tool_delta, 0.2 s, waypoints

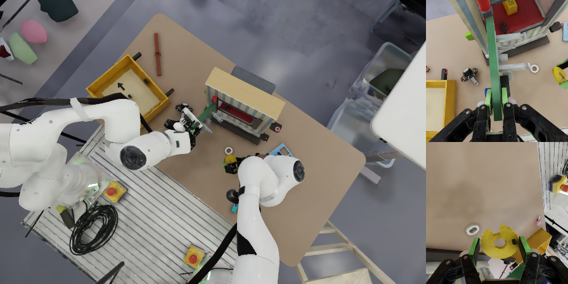R 69 1160 73, -58 81 13, -79 -50 -36, 63. L -91 1019 185, 35 86 37, 73 0 -69, 13. Camera 1267, 0 99 14, 100 0 0

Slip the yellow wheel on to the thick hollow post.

R478504494489490511460 L500500500500500500487
